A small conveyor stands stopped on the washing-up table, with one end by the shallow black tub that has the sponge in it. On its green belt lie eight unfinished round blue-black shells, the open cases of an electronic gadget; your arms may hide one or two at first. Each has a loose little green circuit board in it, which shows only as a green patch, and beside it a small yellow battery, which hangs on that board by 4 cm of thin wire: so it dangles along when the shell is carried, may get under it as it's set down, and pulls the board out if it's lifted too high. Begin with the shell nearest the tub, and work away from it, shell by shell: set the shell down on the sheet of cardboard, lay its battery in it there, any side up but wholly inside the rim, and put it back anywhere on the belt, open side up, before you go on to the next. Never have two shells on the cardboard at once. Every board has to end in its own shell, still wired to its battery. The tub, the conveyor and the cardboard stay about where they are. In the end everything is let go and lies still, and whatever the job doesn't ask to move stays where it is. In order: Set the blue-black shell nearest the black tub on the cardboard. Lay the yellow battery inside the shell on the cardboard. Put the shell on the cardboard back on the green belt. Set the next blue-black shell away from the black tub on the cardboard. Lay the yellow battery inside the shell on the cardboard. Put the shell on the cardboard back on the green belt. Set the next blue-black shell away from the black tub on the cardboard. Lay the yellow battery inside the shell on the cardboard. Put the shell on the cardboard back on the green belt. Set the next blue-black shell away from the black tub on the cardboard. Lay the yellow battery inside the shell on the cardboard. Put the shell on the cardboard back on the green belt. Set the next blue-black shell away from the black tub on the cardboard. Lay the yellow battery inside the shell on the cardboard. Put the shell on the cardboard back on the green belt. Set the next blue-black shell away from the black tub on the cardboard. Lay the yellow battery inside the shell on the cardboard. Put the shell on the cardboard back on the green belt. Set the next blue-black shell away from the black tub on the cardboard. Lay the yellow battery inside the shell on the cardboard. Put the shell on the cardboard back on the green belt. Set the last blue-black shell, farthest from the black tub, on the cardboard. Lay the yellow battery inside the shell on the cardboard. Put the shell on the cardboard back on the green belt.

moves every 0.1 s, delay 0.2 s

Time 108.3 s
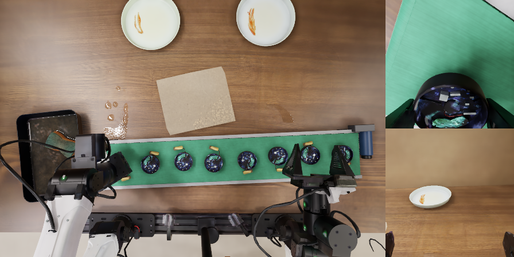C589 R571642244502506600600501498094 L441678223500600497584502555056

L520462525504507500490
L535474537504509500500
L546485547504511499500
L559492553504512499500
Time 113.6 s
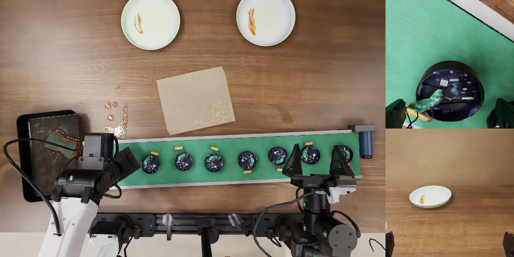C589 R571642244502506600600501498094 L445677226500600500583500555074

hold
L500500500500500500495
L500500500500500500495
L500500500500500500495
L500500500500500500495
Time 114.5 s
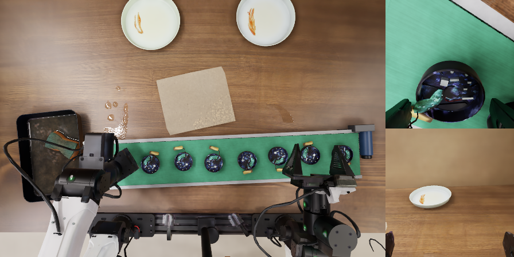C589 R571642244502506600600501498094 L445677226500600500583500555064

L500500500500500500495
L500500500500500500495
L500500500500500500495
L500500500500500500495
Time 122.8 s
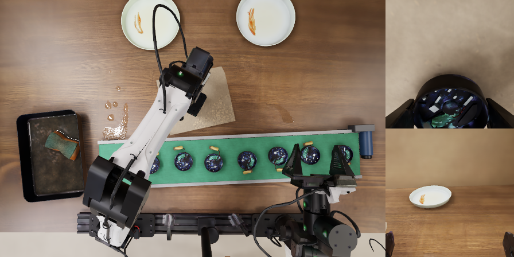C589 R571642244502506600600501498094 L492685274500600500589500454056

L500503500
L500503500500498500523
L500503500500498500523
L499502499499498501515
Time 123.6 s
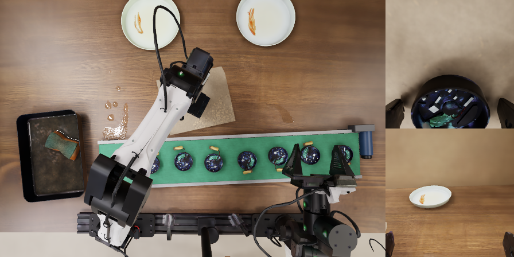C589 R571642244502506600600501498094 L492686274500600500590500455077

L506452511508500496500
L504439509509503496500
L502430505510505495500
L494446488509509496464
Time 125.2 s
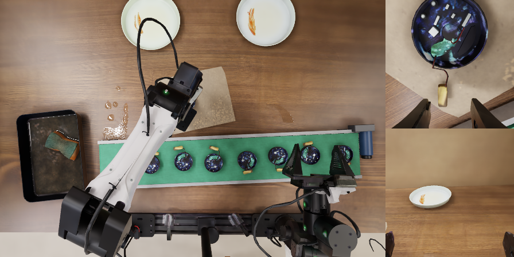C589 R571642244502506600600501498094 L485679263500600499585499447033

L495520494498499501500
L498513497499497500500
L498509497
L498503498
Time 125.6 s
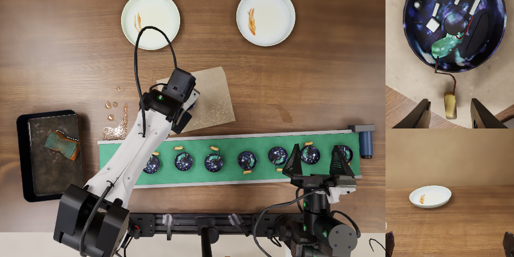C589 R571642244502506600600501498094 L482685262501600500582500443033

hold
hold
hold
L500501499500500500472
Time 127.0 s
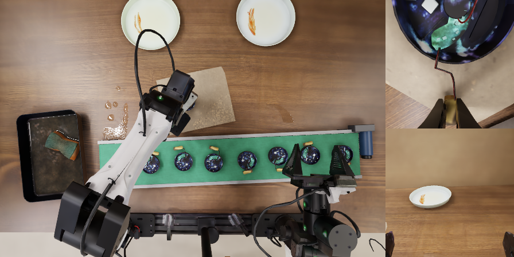C589 R571642244502506600600501498094 L481684260499600497583499445009

L535491533502450499492
L532501531501450499492
L529502529501454499492
L514507518501468499492
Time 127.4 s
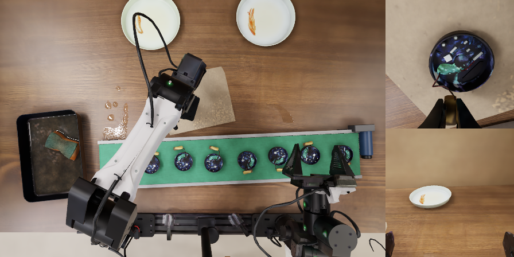C589 R571642244502506600600501498094 L489679270500600500598500479009

L502513510501479500492
L499510503500489500492
L500507499499495501492
L500504499
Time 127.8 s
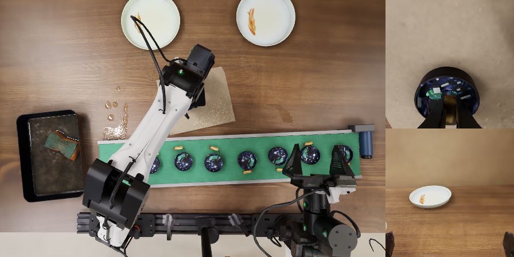C589 R571642244502506600600501498094 L492682276500600501599500513009

L500503500
L500502500
L500502500
hold
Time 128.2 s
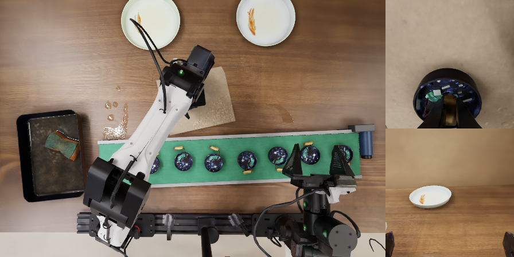C589 R571642244502506600600501498094 L492683275500600500599500515009

hold
hold
hold
hold
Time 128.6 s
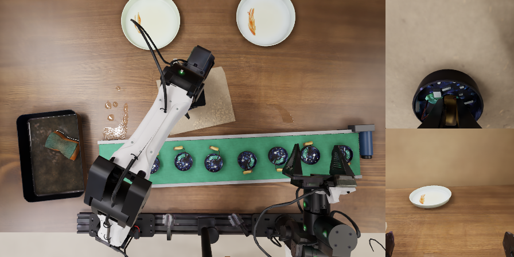C589 R571642244502506600600501498094 L492684275500600499599500515009

L500499501500500500514
L501499501501500500512
L501499502501500500509
hold
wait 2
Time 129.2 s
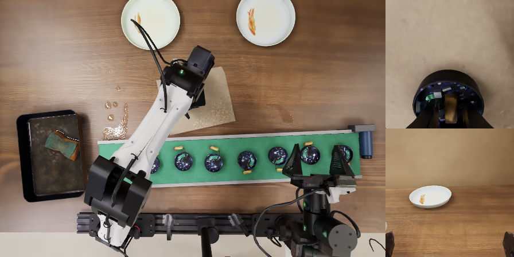C589 R571642244502506600600501498094 L492684275499600499599501515020

L503483505503500498500
L505467509505500497500
L505459510507500496505
L505456510508500496505
L503463505507500496540
L503468504507500496540
L501481501505501497539
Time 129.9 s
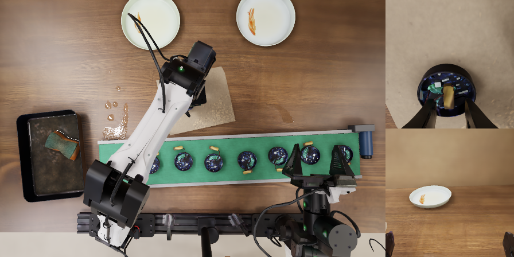C589 R571642244502506600600501498094 L492678276500600500599500515034

L499492498503501498521
L498505495501501499509
L498515494499500500500
L498519494498500501500
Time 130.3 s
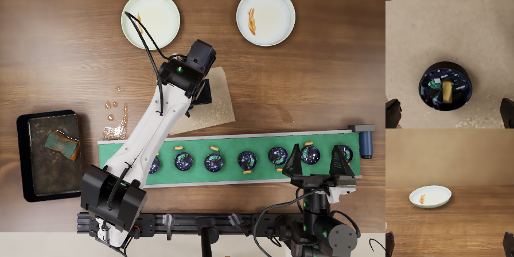C589 R571642244502506600600501498094 L492677277501600502599499515082

L498523494497500501500
L497523494497500501500
L497520493496500502500
L497512494
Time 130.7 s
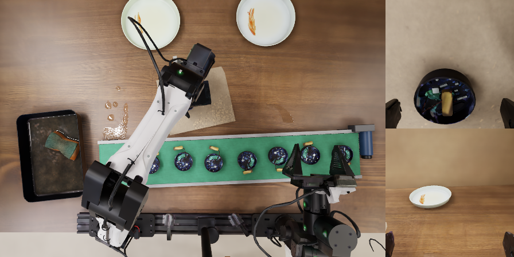C589 R571642244502506600600501498094 L492681276501600502599499515082

L498506495
L498504496
L498504496
L498504496
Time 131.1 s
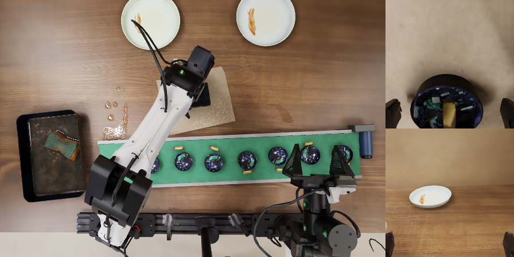C589 R571642244502506600600501498094 L492684276500600500599500515082

L498504496
L499503497
hold
hold
hold
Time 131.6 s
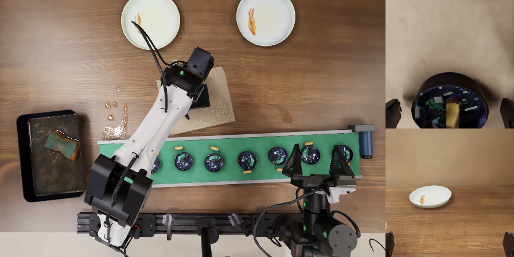C589 R571642244502506600600501498094 L492685275499600499599501515082

hold
L500499500501500499464
L500499500501500499464
L500498500500500500483
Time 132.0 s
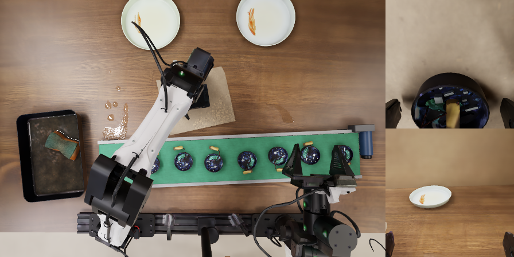C589 R571642244502506600600501498094 L492686275499600499599501515073

L500497500500500500492
L501497501500500499492
L501497501501500499492
L499480499502501499490
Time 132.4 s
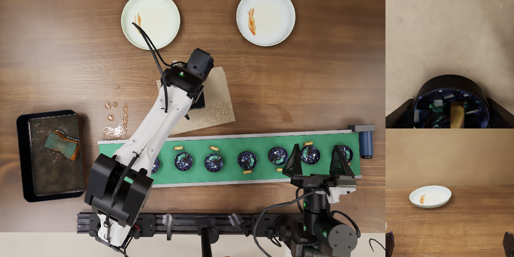C589 R571642244502506600600501498094 L492686275499600499599501515056

L496463496503502498490
L489452489504507498490
L484445486506511497490
L474455479506512497490
L467469475505511498490
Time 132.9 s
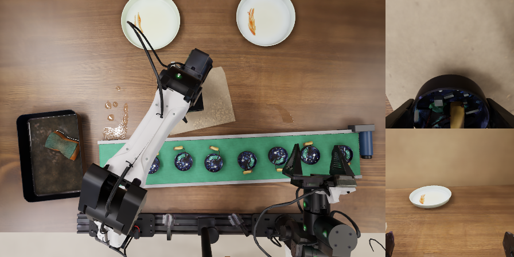C589 R571642244502506600600501498094 L490679271499600499599501513056

L455485462503510499490
L449494455502511499490
L442497445501511500490
L440499443502512500490
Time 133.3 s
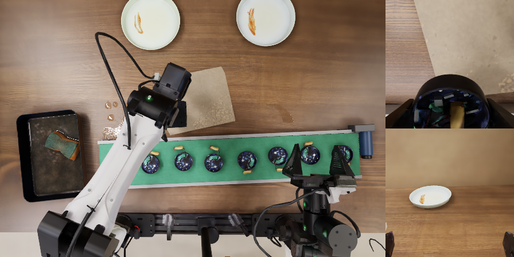C589 R571642244502506600600501498094 L475671257500600501600500504056

L440499440501512500490
L440500438500513500490
L449503448500513500490
L458506457501514500490
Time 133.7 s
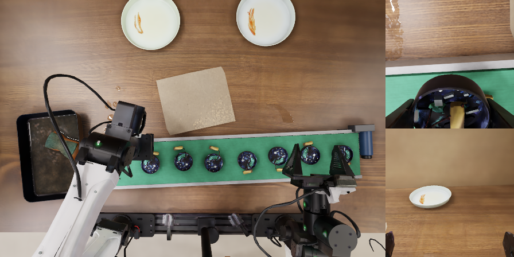C589 R571642244502506600600501498094 L456671239500600500600500500056

L473518474500513500490
L483527486500511499490
L493525495500504499490
L497519495499497499490
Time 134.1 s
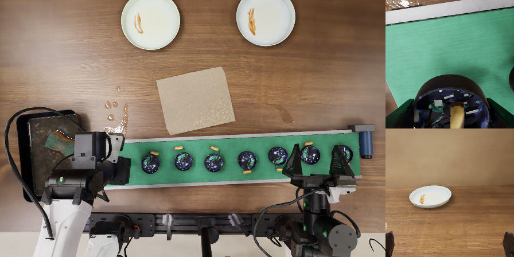C589 R571642244502506600600501498094 L443675225500600501600500493056

L500510498499496499490
L499505499499497499490
L499503500
L499502500
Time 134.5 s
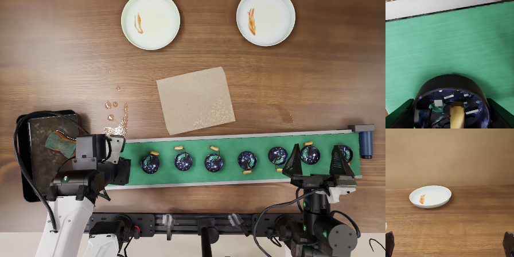C589 R571642244502506600600501498094 L441680224500600500600500492056

L500502500
L500502500
hold
hold
hold
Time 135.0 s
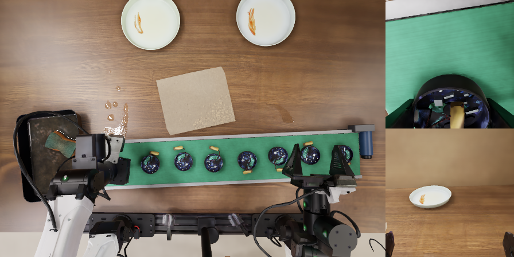C589 R571642244502506600600501498094 L441681224500600500600500493056

hold
hold
L501500500500500500528
L501500501500500500528
L501500501500500500517
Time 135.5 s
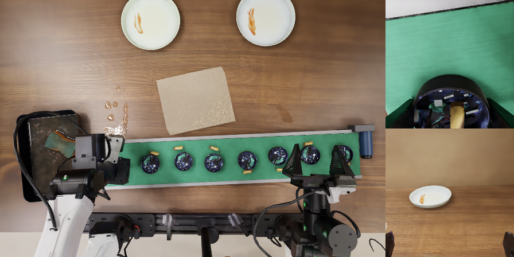C589 R571642244502506600600501498094 L441681224500600500600500494061

hold
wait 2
L500485506503500500500
L500471511505500500500
L508457513506502500500
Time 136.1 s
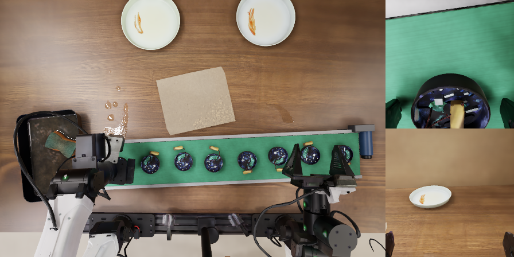C589 R571642244502506600600501498094 L441681224500600500600500494082

L517449516508503500500
L538461513506502500500
L554475512504500500500
L560486512503497499500
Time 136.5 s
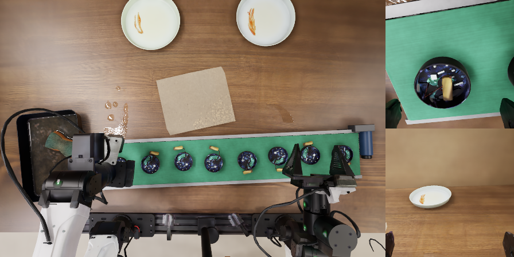C589 R571642244502506600600501498094 L445671225500600500600500491082

L558491512503493498500
L535504505500491500500
L514515500499490501500
L501512499499492501500
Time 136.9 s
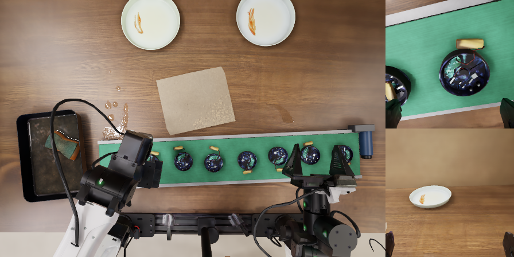C589 R571642244502506600600501498094 L465669226501600500599499488082

L498507496498496502500
L499502498
hold
hold
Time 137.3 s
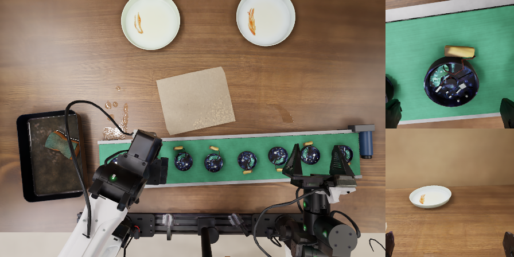C589 R571642244502506600600501498094 L465671226501600499600499495082

hold
L501506499
L502511499
L502520498
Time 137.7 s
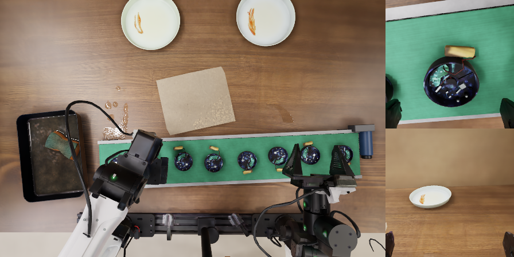C589 R571642244502506600600501498094 L465672226501600500600499495082

L501525497499502501500
L499521497499501501500
L496514498499500501500
L497506499
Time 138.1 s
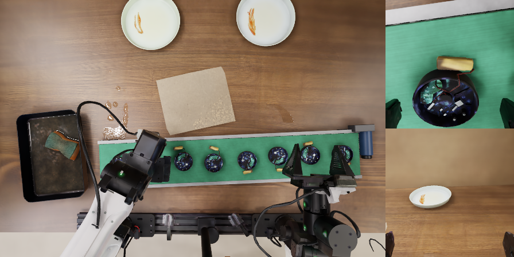C589 R571642244502506600600501498094 L466678227501600500600499495082

L497503500
L498502500
L498501500
L498501499
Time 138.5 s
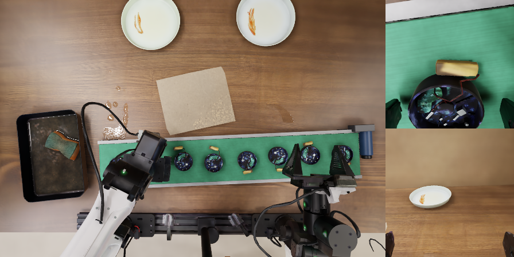C589 R571642244502506600600501498094 L466680226501600499600499495082

L498501499
L498501500
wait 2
L499500500500500501465
L499500500500500501465
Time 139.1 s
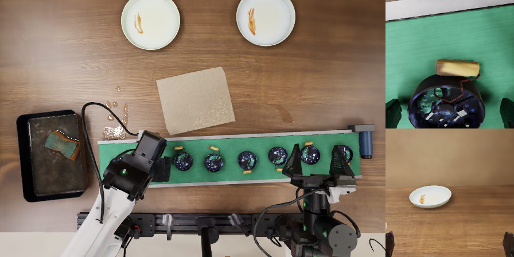C589 R571642244502506600600501498094 L466681226500600499600500495082

L499500500500500500482
L499500500500500500492
L500500500500500500492
L500500501500500500492
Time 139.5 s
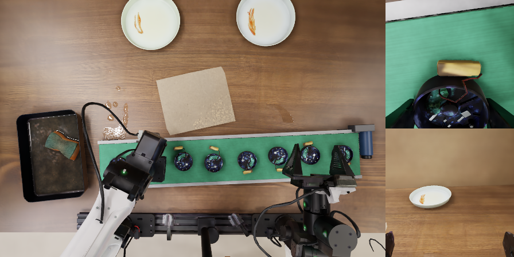C589 R571642244502506600600501498094 L466681226500600499600500495056

L502486505503500499490
L504473510505500498490
L505460512506501498490
L508451516508501497490
L512456516506514497490
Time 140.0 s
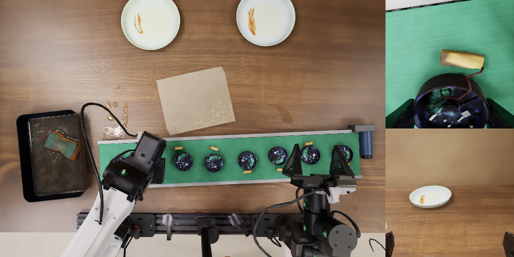C589 R571642244502506600600501498094 L465677225499600498600501495056

L515465516504526498490
L520473522503540499490
L524480527503550499490
L530487537504560499490
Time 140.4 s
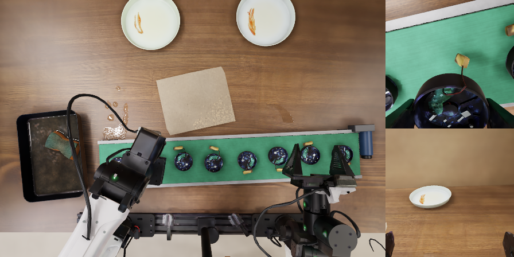C589 R571642244502506600600501498094 L468667228500600500598500482056

L534490545504567499490
L538492548503572500490
L539493549502574500490
L541495549502576500490
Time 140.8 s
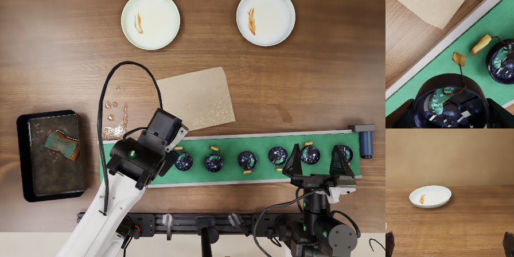C589 R571642244502506600600501498094 L476665239500600500574500432056

L541497549502576500490
L537501544502576500490
L533503538502576500490
L520506537502570499490
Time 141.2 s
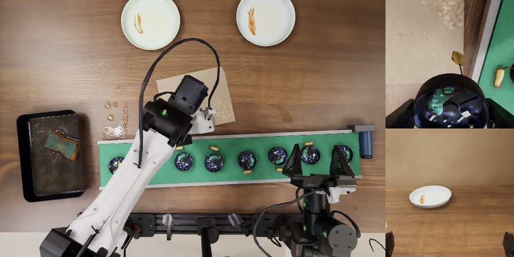C589 R571642244502506600600501498094 L488666256500600500511500401056

L510508539503563499490
L500511535503549499490
L491513531502537499490
L481517529501523499490
